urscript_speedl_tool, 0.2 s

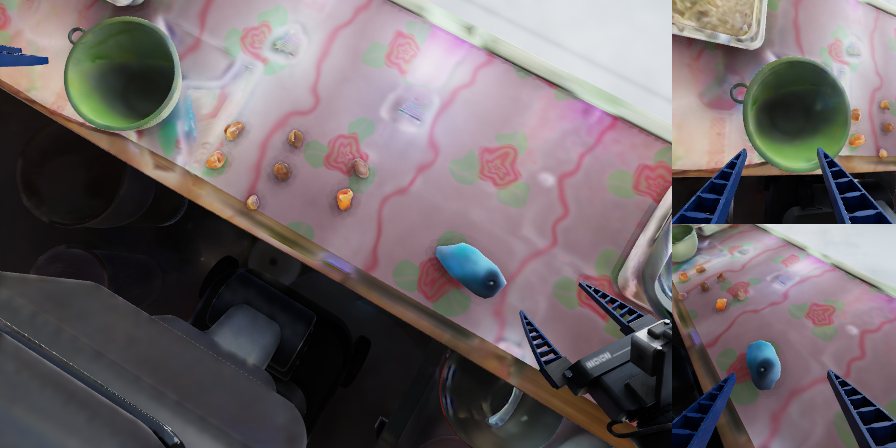R 278 541 -61, -37 62 69, 91 8 41, 91. L -494 522 307, 44 84 32, 87 -30 -39, 69. Camera 704, -5 99 10, 100 5 0

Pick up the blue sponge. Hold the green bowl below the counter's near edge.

speedl(in_tool([-0.100, -0.036, 0.116, 0.66, -0.16, -0.39]), a=5) # right
rq_move(31) # right
speedl(in_tool([-0.024, -0.119, 0.077, 0.13, -0.47, -0.69]), a=5) # left
rq_move(112) # left
